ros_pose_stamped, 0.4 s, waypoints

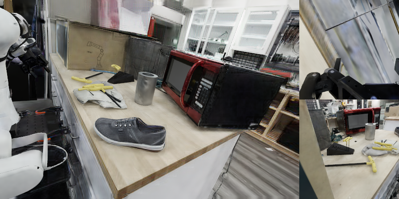R 172 406 -6, 54 -12 -84, -72 45 -52, 88. Camera 127 -662 311, 61 70 -37, 78 -59 19
pose: {position: {x: 0.1718, y: 0.4061, z: -0.0055}, orientation: {x: -0.485, y: 0.826, z: -0.194, w: 0.211}}
gripper: {position: 0.0876}

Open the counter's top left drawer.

pose: {position: {x: 0.0942, y: 0.4629, z: -0.0495}, orientation: {x: -0.536, y: 0.732, z: -0.210, w: 0.365}}
